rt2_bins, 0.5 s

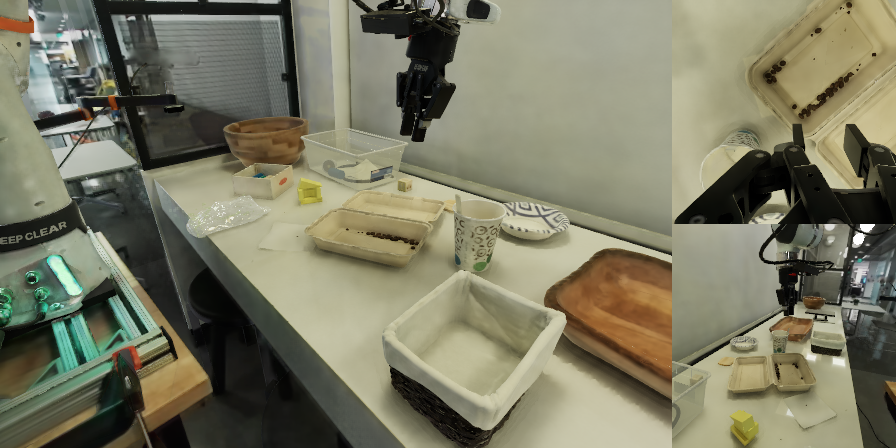R 535 -297 245, -11 12 -99, 37 93 7, 36. Camera 20 -680 385, 58 68 -44, 74 -67 -5

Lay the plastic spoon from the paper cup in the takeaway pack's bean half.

0 135 86 111 124 137 120 152
